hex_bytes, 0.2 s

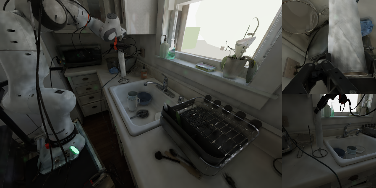R -203 177 1058, -3 75 66, -100 4 -9, 56. Camera 501, 0 54 84, 100 0 0

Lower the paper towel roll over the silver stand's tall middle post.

8908058A08008008005CB
